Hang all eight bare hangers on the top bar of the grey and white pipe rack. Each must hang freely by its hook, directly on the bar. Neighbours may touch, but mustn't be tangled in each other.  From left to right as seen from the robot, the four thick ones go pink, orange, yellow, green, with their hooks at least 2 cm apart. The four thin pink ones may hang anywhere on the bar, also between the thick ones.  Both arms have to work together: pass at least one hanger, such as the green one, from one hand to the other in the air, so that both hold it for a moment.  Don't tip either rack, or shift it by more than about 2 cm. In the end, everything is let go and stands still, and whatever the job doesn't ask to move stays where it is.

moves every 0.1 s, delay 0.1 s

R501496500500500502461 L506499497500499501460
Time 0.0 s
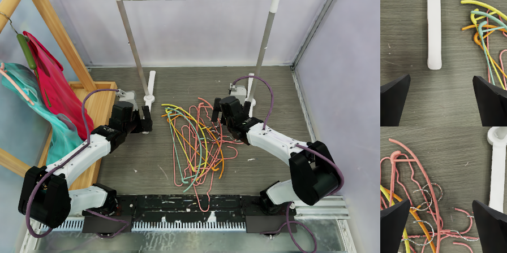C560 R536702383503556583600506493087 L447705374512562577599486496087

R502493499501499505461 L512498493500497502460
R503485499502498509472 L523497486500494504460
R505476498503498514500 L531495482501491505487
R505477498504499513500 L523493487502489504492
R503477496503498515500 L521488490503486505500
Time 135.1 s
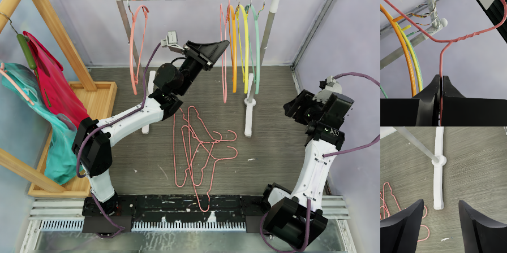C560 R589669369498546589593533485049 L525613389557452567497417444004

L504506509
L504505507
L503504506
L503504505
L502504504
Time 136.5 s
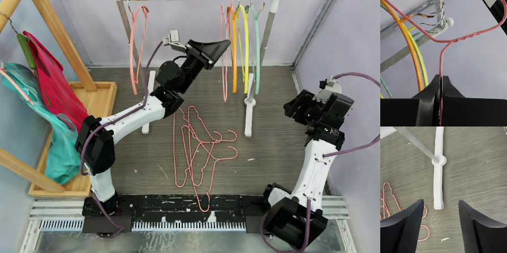C560 R589669369498546589593533485049 L526615392558454567499417444004

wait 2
L499498508
L499498516
L499499524
L500504528
L501509527
L503512525
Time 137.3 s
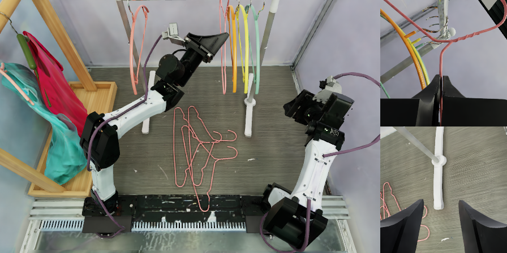C560 R589669369498546589593533485049 L525614399557453567499418443004

L503515521
L502517518
L502519513
L501516508
L500511504
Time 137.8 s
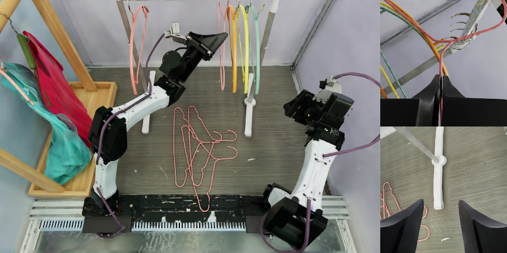C560 R589669369498546589593533485049 L526622408559457568501416446004

L499508500503500498498
L498508499503500498498
L498512500
L499516501
L500520502
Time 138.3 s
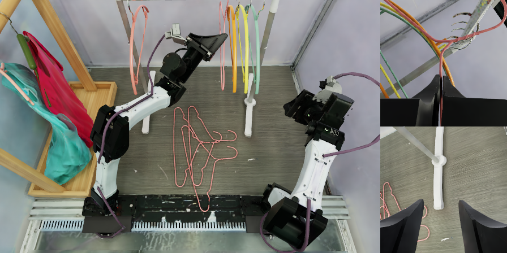C560 R589669369498546589593533485049 L526622408558454567499417444004

L500521502
L500518501
L499515501
L499511501
L499511500
